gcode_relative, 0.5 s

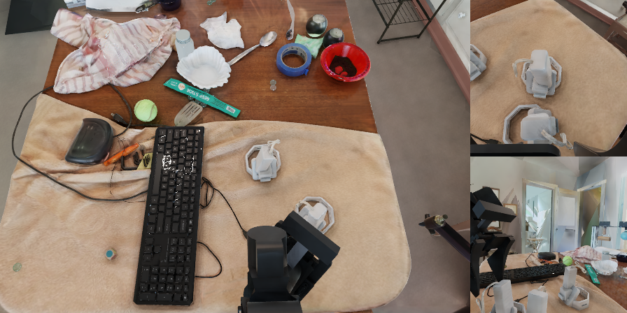R 171 -123 120, 29 -61 -73, -88 -47 5, 62. Camera 155 -3 767, 38 -14 -91, -35 -94 0

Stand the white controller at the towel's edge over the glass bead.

G91 G1 X6.8 Y-12.6 Z-23.0 A0.0 B-0.4 C0.1 S59.9
